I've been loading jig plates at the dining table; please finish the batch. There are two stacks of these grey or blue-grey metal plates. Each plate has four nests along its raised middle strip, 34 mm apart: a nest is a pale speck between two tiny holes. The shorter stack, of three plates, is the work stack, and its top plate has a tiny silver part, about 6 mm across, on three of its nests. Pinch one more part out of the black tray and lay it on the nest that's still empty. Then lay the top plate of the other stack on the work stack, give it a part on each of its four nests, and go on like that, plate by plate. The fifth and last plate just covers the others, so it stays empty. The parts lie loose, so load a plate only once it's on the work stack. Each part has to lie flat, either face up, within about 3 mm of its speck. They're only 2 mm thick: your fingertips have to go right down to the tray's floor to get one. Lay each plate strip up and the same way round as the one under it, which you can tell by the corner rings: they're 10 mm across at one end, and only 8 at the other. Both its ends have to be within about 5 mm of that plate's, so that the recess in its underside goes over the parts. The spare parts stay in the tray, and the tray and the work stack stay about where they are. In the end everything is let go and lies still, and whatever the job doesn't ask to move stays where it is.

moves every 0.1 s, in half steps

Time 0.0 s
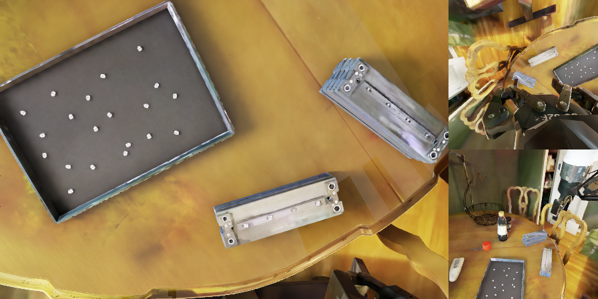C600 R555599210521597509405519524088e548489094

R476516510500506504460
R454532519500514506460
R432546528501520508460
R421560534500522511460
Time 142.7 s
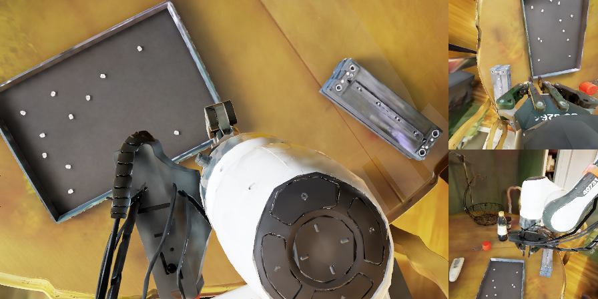C600 R520645234500600502472498596022e546504147

R393578641494500500500
R393580641494500500500
R396588638
R399598634
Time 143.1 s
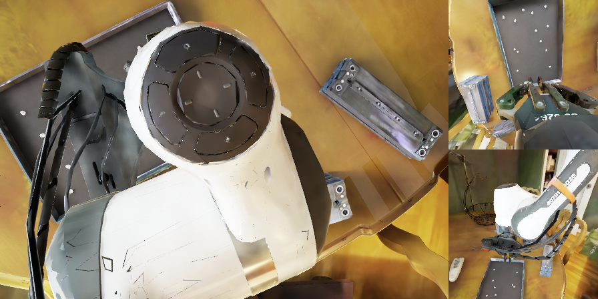C600 R506651251499600501472499596022e540517160

R426594604
R450588574
R473574550
R486560534
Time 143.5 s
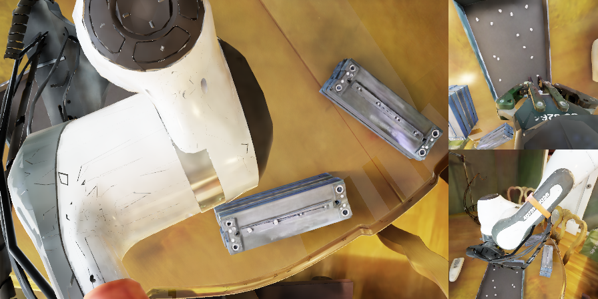C600 R499660261499600500472499596022e536529169

R488548524
R488540518
R488536513
R487536512
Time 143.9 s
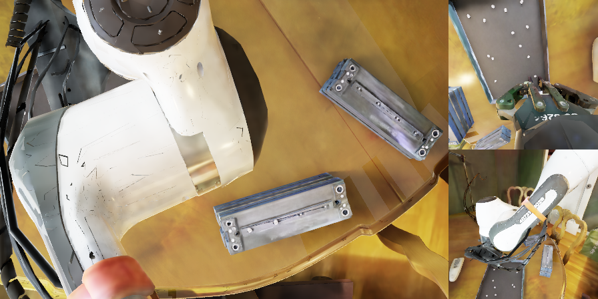C600 R499662263499600500472499596022e536532170

R489534509
R490534506
R492532506
R491530504
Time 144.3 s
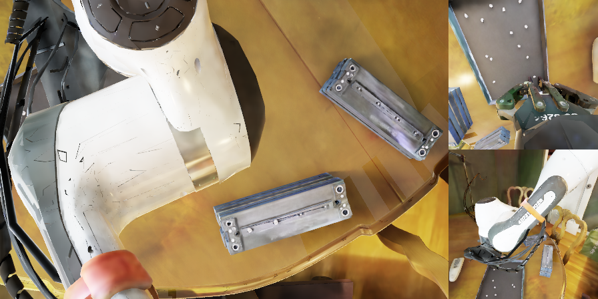C600 R499663264499600500472499596022e536533171

R491528504
R491528504
R493526503
R495520504
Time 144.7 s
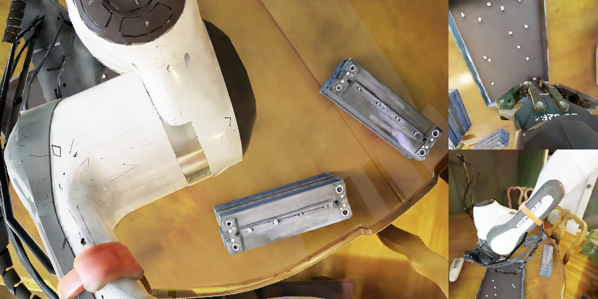C600 R498666264500600499472501596022e535535172

R497512503
hold
hold
hold
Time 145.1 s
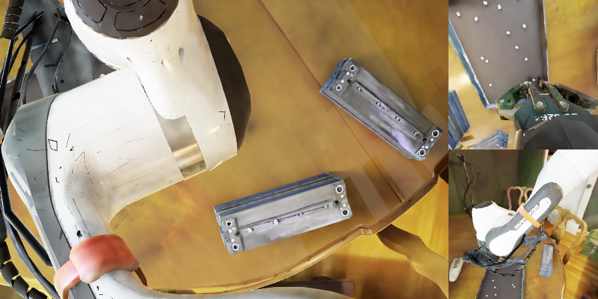C600 R497666265500600499472501596022e534536172

hold
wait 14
R501500497500502500478
R501500497500502500478
R501500497500500500482
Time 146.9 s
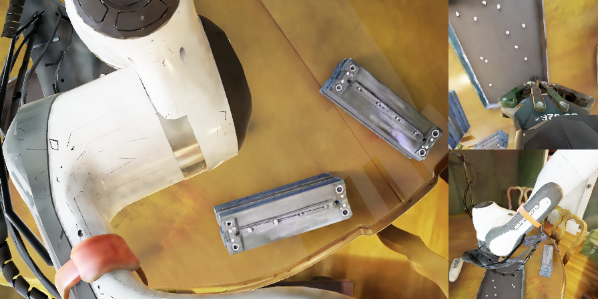C600 R498666265500600500473500596006e534536172

R500500496500500500493
R500500496
R500500496
R500500496
R500500496
R500500496
R500500496
R500500496
R500500496
R500500496
R500500496
R500500496
R500500496
R500500496
R500500496
R500500496
R500492496
R500484496
R500470496
R500456496
R524436469
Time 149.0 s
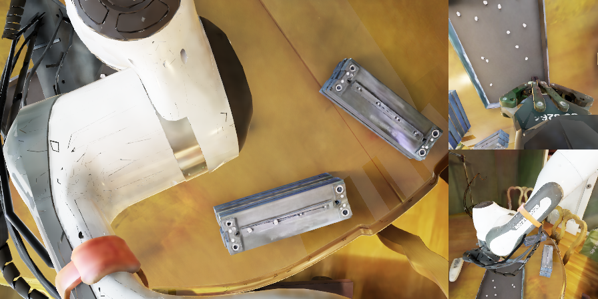C600 R498666264500600499473501596005e535535172

R551418445
R576412417
R592410402
R597418389
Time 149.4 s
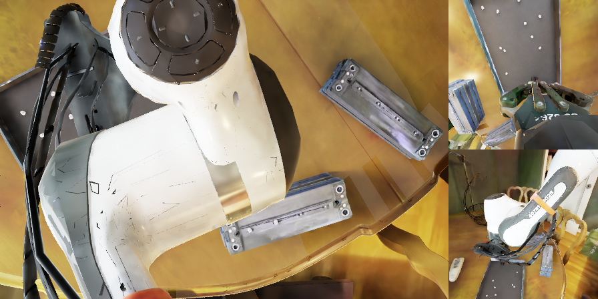C600 R508659255501600498475502597005e539524166

R599424382
R596430381502494504496
R594434381503494503496
R594436386503494503496
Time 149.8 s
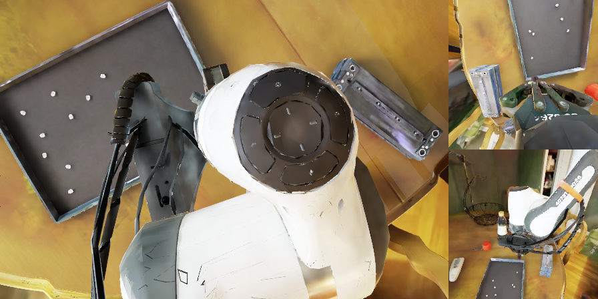C600 R524653239501600497475503597005e546511156

R593438389506494504496
R592440391506494504496
R594442392506494504496
R593452395505494502496
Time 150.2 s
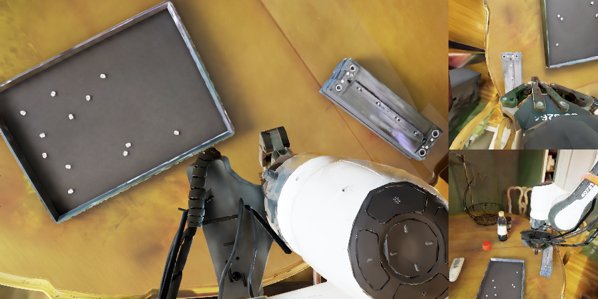C600 R539650222501600496475504597005e551501144

R593462399507494501496
R561478434507494501496
R531492466507494501496
R507498495507492501496
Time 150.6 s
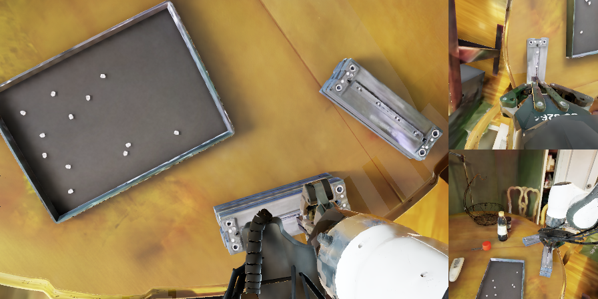C600 R549650210501600496476504597005e553497137

R495500513507492501496
R496498521507492501496
R495500524507492501496
R495498526505492502496
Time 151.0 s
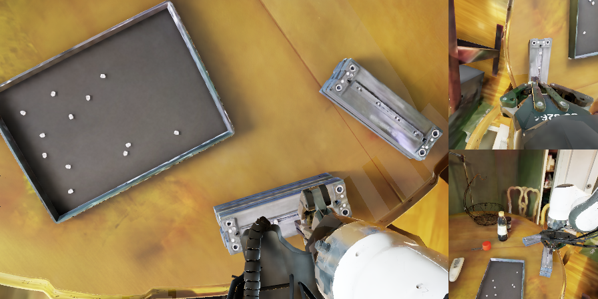C600 R549651208500600497475503597005e553497137

R497496525504492500496
R498494527504494500496
R496490528504494500496
R497490529504494500496
R497490529504494500496
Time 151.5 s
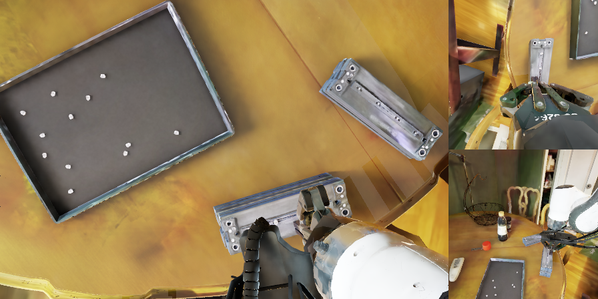C600 R548652208500600497475503597005e553497138

R497490529504494500496
R497492525504496500496
R497496514
R498500505
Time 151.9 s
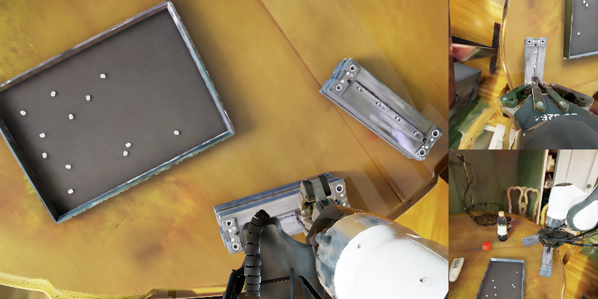C600 R548650212500600500473500596005e553498138

R497504499
R498504496
R498502496
hold
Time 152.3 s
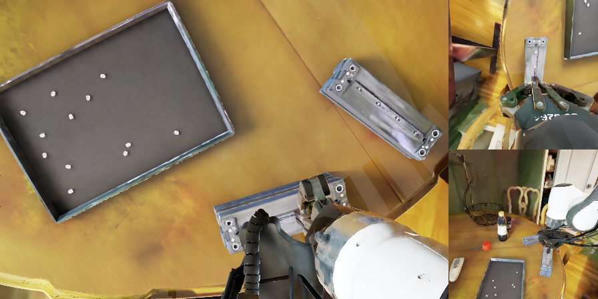C600 R548651212500600499473501596005e553498138

hold
hold
R499498498500500500518
R500498500500500500518
R500498500500500500516
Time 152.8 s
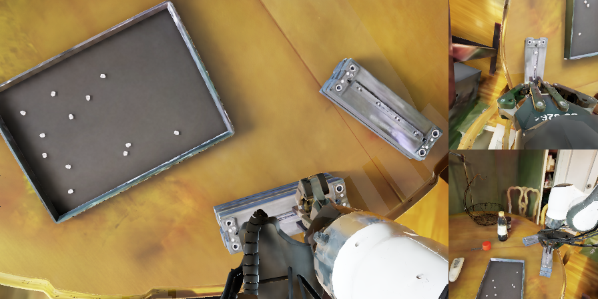C600 R548651212500600499473501596020e553498138

R500498500500500500506
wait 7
R501490497
R501484497
R501470497
R501456497
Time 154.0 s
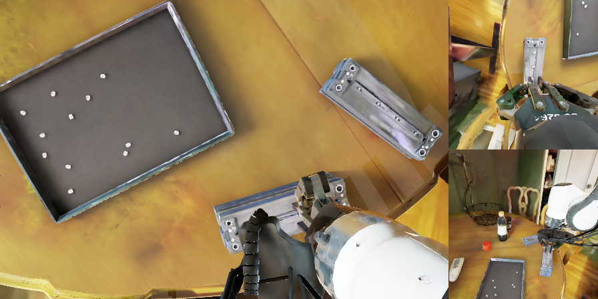C600 R548650213500600500472500596022e553497137

R460454501
R420458505
R381474510
R358492513
